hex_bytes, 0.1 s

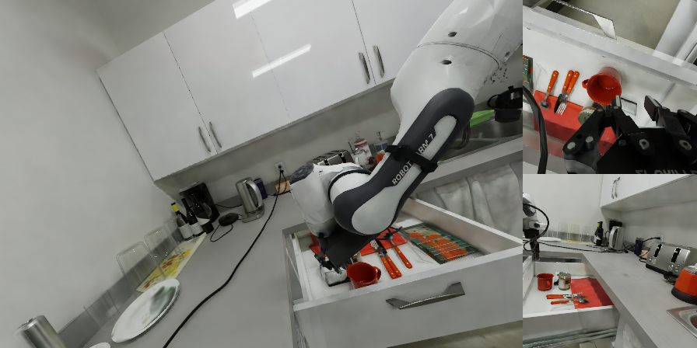R 100 421 443, 11 98 17, -96 14 -23, 39. Camera 413, -6 14 99, 93 38 0

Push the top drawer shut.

8F68AB7BC8DD794670865
